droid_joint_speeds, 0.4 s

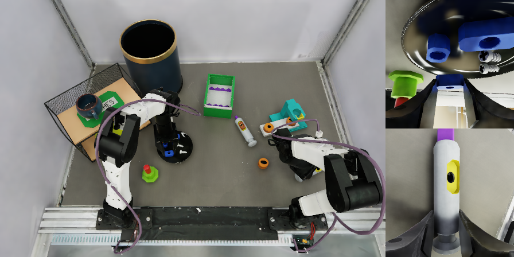R joints 11 82 32 -47 48 71, 170 -374 24, 6 -74 -67, -85 -39 36, 32. L joints -24 115 80 -66 6 -33, 256 158 38, -23 -2 -97, 18 -98 -2, 37. Camera -157 31 965, 48 3 -87, 1 -100 -3

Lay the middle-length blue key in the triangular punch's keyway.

[0.00, 0.00, 0.00, 0.00, 0.00, 0.00, 1.00, -0.29, -0.39, -0.40, 0.43, -0.52, -0.10, 1.00]
